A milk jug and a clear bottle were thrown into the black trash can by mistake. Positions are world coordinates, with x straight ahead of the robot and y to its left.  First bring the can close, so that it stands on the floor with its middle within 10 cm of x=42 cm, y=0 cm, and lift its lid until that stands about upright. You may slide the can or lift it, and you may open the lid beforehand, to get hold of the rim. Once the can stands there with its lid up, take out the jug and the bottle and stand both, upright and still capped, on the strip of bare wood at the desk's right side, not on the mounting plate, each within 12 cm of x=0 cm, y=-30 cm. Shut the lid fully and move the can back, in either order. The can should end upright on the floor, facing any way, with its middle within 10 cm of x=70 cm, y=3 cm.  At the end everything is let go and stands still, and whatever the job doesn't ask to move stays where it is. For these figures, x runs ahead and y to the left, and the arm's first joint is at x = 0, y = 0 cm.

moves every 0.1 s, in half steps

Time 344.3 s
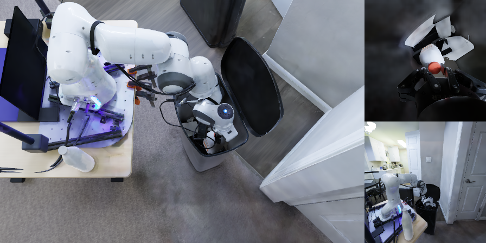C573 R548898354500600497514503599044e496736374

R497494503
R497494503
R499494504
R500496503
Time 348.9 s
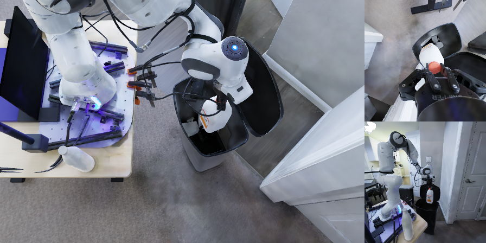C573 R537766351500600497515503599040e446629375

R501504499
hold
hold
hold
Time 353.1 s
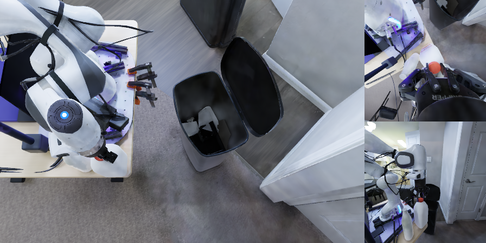C573 R440737297496600498586503448040e378638393

R458560518498496493490
R485556516498494493490
R500548511497492494490e493506502
R507530507497492494490e493504499
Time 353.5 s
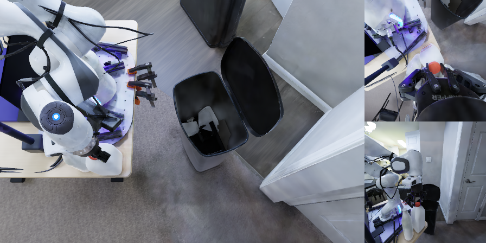C573 R436744299496600499586503448040e376640396

R509520503497494494490
R513512501497494494525
R513514504497494494525
R513514504498494496525
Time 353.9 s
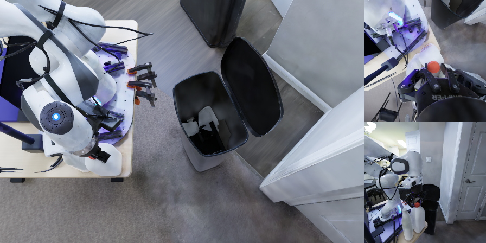C573 R435745299496600498586502448050e376640396

R513512504498494496519
R514486502498494496510
R513462501497494494500
R511428502498494496500
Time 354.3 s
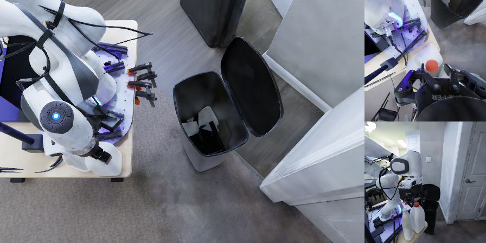C573 R435744299497600497586502449065e376641396

R510398504498494496500
R512414508501496496500
R513442512503496494500
R513472515504496496500
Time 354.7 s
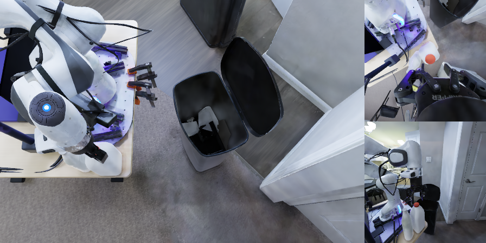C573 R435734297497600495586500449065e373643399

R512486517504494496500
R513490515506494497500
R513490515506494497500
R510490512503496497500
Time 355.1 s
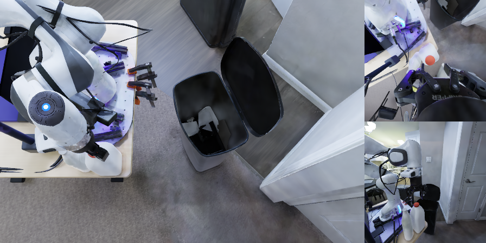C573 R436733299498600497587500450065e373644400

R506492505
R503496503
R500498500
hold
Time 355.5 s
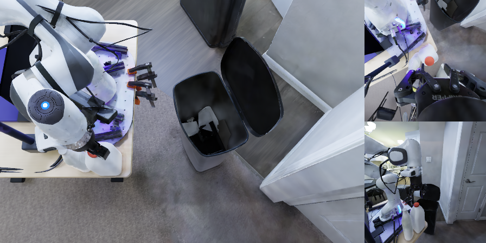C573 R437732300499600497587500451065e372644400

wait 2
R506500497501500499500e504494493
R527500495504496498500e508484474
R561498491506488497500e517470447
R603496484508482494500e534450414
R645498480510476493500e560432383
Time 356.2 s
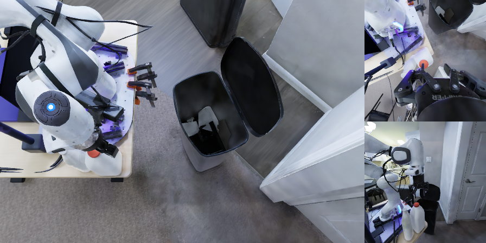C573 R447730301504600501590497456065e373642394

R683502477510470493500e592418361
R717510485511466494500e628412349
R746518498510464495500e668414350
R772528517507462498500e704422365
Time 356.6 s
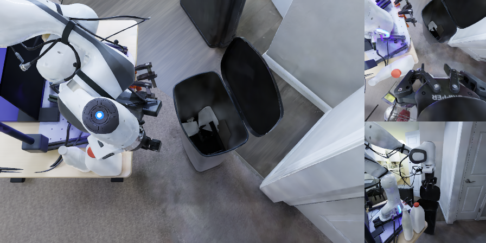C573 R480729304511599509596492474065e386632376

R790540542503462500500e736436392
R705540525499474501500e689458433
R711548544496472502500e700476463
R725556576491470497500e706492493
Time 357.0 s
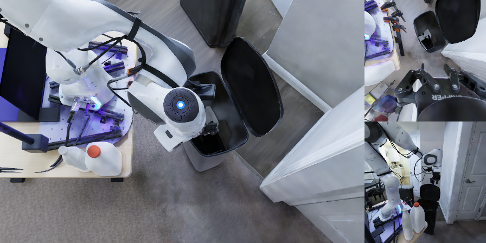C573 R517732316511599513599490491065e412626365

R759562628490464493500e723508523
R691556594490474496500e675510527
R688570616487472496500e677526551
R681580637487470493500e668538573
